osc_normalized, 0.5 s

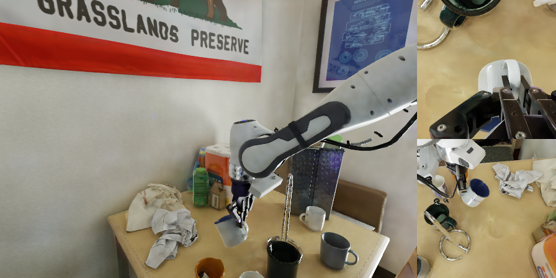R 668 111 157, -1 -3 -100, -14 99 -3, 15. Camera 257 577 573, 77 -60 -21, -61 -79 2

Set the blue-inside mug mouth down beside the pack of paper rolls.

[0.040, -0.016, 0.049, -0.083, 0.237, 0.489, 0.99]
